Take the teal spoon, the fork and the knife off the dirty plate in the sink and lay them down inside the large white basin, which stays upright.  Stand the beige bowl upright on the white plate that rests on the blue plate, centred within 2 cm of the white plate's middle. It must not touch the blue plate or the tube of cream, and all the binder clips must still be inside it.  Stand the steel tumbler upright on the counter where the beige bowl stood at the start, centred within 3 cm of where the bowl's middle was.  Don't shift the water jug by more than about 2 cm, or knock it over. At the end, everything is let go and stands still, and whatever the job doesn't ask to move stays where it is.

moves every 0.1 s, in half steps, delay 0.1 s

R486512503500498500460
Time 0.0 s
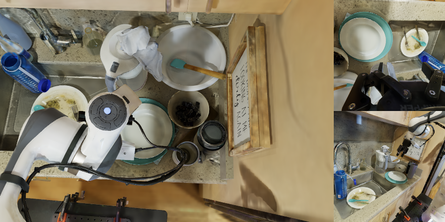C574 R455706302479596519403478503087e429619178

R473524508497494501460
R451542514497490503460
R435554521497486503460
R426562526497484503464
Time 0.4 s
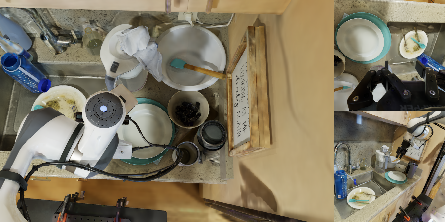C574 R451710302478596516403477500059e429619180

R426564526498484504474
R426564526498482504484
R429564525498482506494
R429564525498482506500
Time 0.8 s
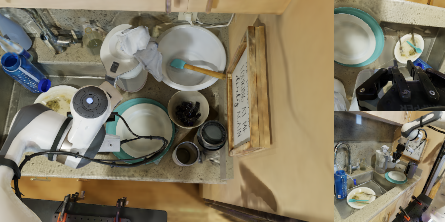C574 R440719305476596512403476494028e429618186

R429564525498482504500
R429564525498482504500
R429566525498482504500
R429566525498482504500
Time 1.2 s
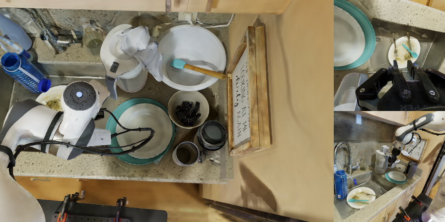C574 R428730308473596507404474485028e427618195

R432566524498482504500
R434568524498482504500
R433570526498482504500
R436568530498482504500
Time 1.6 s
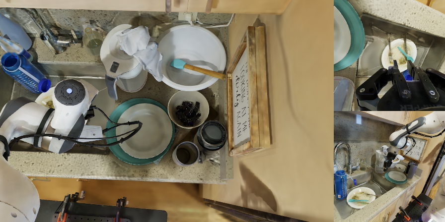C574 R418740309472596503406473477028e425619204

R437570532498482504500
R437572532498482504500
R439572533498484504500
R440576534498484504500
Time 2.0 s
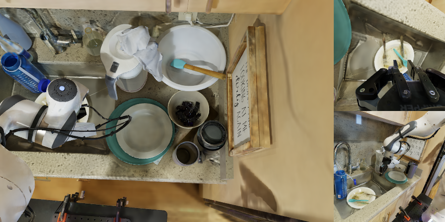C574 R408751311471596498409472470028e422622214

R440578534498484504500
R443578533500484504500
R443582533500484504500
R446584532500484504500
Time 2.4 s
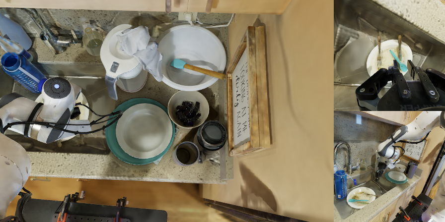C574 R400762313470595495412470464028e419626224

R446584532500484504500
R446586530500484504500
R446586530500484504500
R449586529500486504500
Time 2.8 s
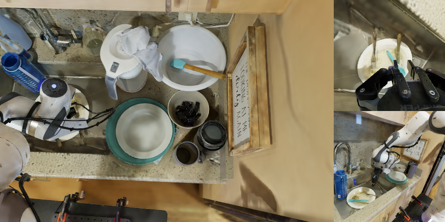C574 R392775315469595491415469457028e415632234

R449588529500486504500
R448590526500486504500
R451586525502488505500
R462566523503492503500
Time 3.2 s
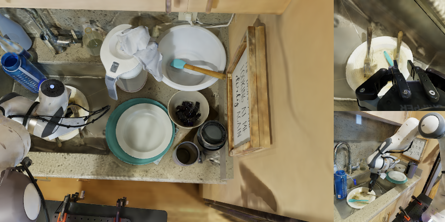C574 R385787316469594488419467452028e412639243

R467556523503494503500
R472544521503494503500
R473538519503494503500
R475536518503494503500
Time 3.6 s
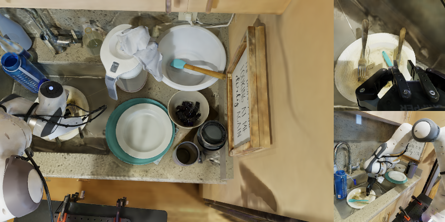C574 R382795317469594487420467450028e410645248

R479532515503496503500
R481528514
R481524514
R484522513503498503500
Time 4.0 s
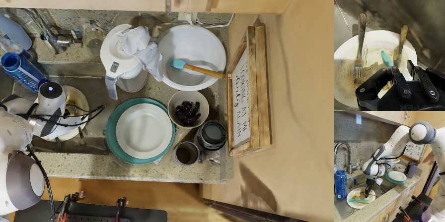C574 R380798318469594486421467449028e409648251

R484520513
R484520513503496503500
R486516512
R489510511
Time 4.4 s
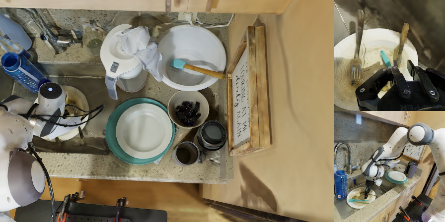C574 R378801318469594486422466448028e409650252

R493506512
R494504510
R494502510
R494504508
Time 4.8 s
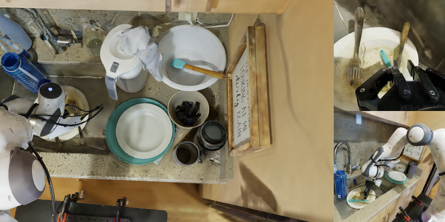C574 R378801318468594486422466447028e409651253

R494504508
R496504505
R497502503
hold
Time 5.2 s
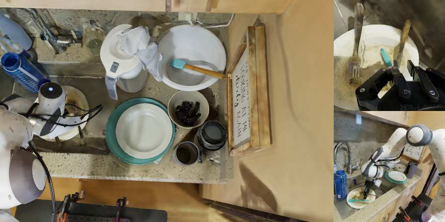C574 R377802319468594487423466447028e409651253

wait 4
R491518496498500499500
R483534493497498501500
R477546493
R476548494496498500500
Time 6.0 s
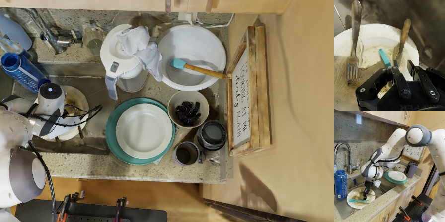C574 R376804319468594486423465447028e408652254

R480544496
R483536499
R488524504
R490518502
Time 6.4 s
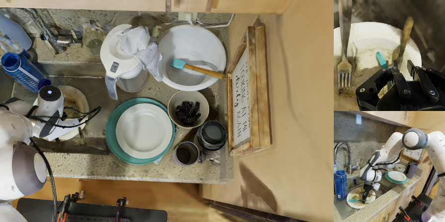C574 R373810317468593484424465446028e406657256

R492516503
R493516501
R492518499
R492518499
